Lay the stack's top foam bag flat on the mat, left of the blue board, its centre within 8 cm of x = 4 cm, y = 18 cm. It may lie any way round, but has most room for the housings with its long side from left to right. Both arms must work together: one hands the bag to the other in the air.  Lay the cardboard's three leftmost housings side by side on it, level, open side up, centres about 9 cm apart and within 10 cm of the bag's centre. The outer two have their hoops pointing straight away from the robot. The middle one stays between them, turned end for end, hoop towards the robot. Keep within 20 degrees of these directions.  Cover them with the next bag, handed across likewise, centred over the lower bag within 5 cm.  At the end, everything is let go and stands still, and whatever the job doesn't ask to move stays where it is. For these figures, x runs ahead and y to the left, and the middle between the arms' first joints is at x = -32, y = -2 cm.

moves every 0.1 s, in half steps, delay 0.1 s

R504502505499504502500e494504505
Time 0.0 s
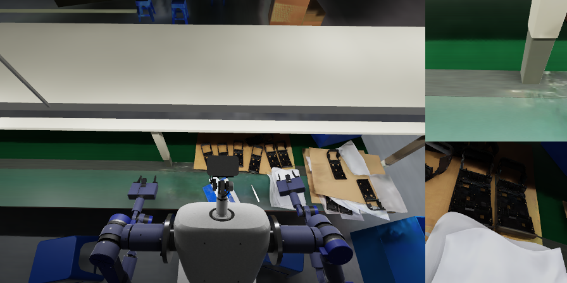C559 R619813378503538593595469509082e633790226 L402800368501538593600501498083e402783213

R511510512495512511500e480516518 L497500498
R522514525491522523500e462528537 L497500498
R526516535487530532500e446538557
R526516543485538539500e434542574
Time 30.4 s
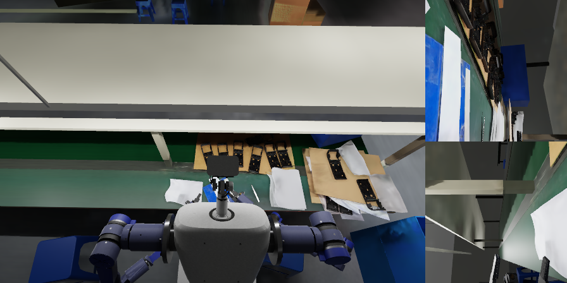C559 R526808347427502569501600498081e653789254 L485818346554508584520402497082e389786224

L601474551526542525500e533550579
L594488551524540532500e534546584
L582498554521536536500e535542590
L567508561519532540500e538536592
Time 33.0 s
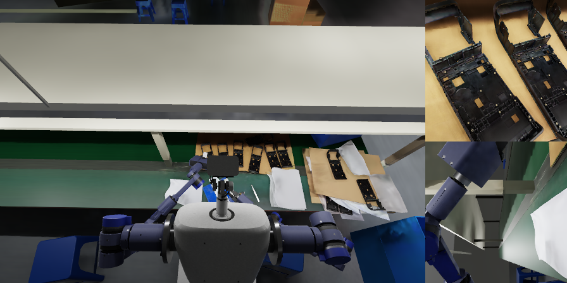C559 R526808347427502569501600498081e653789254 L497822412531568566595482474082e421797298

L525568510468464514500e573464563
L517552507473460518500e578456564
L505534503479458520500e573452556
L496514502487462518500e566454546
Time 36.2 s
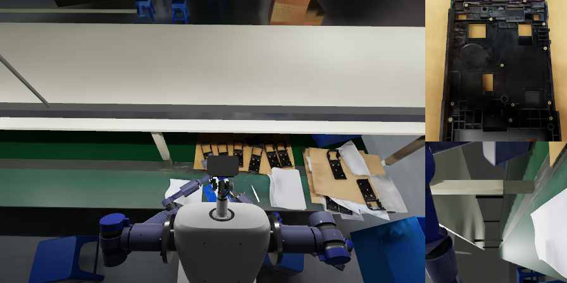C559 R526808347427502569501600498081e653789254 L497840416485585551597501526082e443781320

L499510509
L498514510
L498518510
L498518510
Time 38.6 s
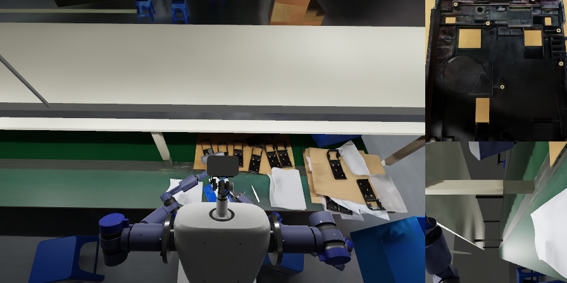C559 R526808347427502569501600498081e653789254 L496832419485585551596501527075e440778325

L497502498e495504497
L490504493501502498490e484514491
L479508485503506500490e468526483
L467514474503508502490e453536472
L456516465504510501490e442544464
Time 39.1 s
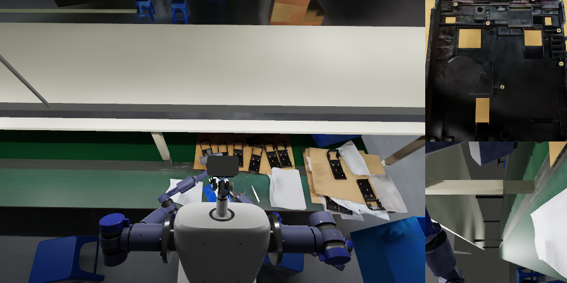C559 R526808347427502569501600498081e653789254 L493832417487584553597500524075e433783322

L449516455504512501490e430548454
L441514444503514502490e422548444
L436508434505514503490e416546435
L433502422506514502490e410542426
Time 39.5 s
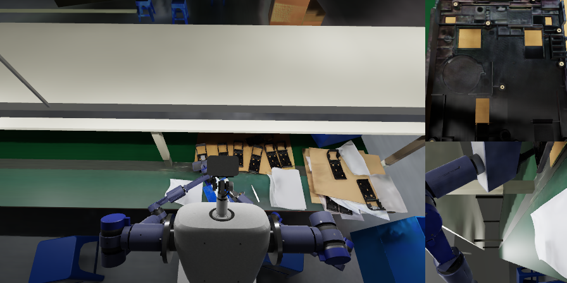C559 R526808347427502569501600498081e653789254 L481834406492581558599500513075e418792310

L433496414506516502490e407536420
L432490409505516503490e409526417
L435482408503516502490e413518418
L442476411504514501490e418508421
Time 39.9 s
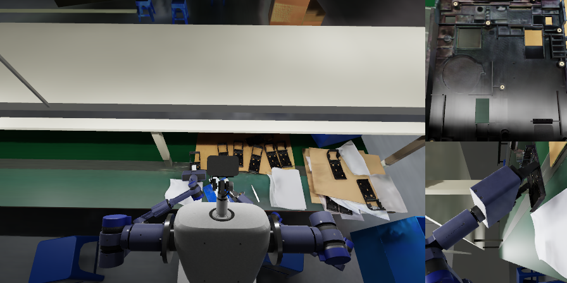C559 R526808347427502569501600498081e653789254 L467830387499578562600501501075e399798294

L446472416503512502490e425502429
L455472425503512502490e436496438
L465474439503510500490e446494448
L473480455502508501490e461494461
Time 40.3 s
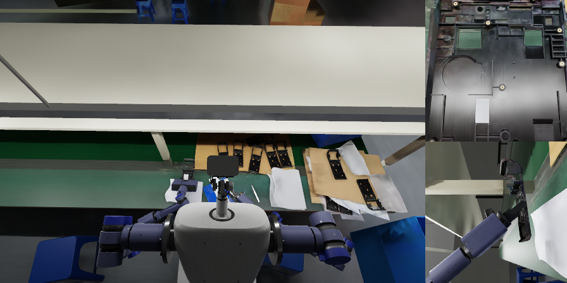C559 R526808347427502569501600498081e653789254 L458824371504577564600502492075e386798282

L484488474e480496479
L494496491e493498493
hold
hold
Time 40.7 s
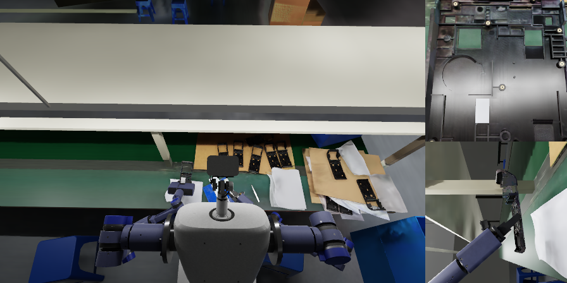C559 R526808347427502569501600498081e653789254 L456823367505576564599502490075e378796273

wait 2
L464526485496498499490e468492466
L386574447488496496490e404464397
L330592416484496499490e361428352
L358566423487498501490e390428385
L440526463e455464452
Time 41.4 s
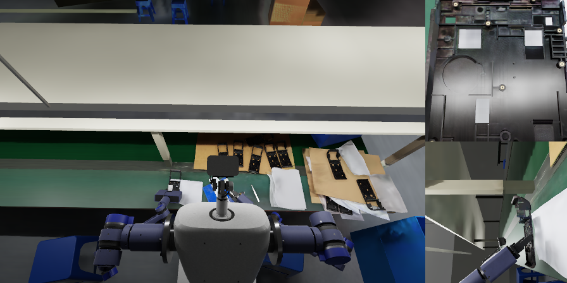C559 R526808347427502569501600498081e653789254 L428838354504582557600501492075e363789258

L487506491
hold
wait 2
L500512500
L500522500
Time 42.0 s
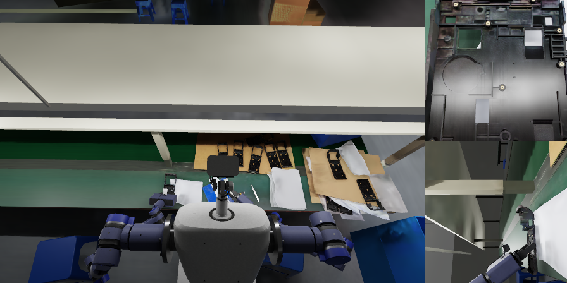C559 R526808347427502569501600498081e653789254 L427839353505582557600500491075e358785252

L500524500
L500522500
L500518500
L500516500
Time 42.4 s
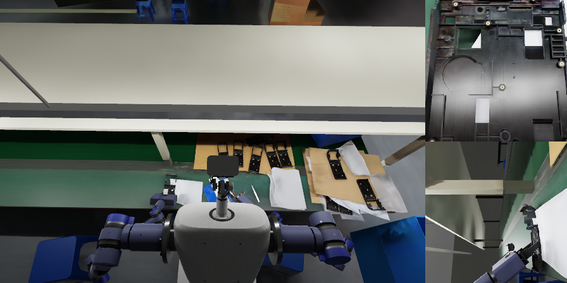C559 R526808347427502569501600498081e653789254 L427842354505581558600501491075e359785252

L500510500499500502514
L500504500499500502508
L498502499500500500505
hold
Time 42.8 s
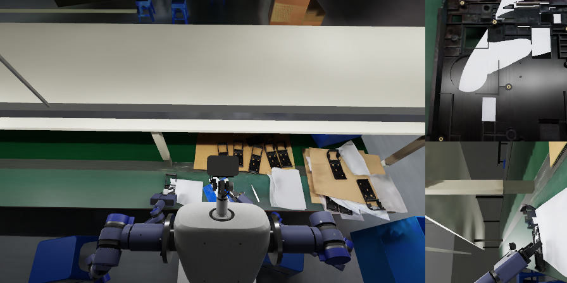C559 R526808347427502569501600498081e653789254 L426843355504581558600501492082e359786252

hold
hold
L501492498
L501482498
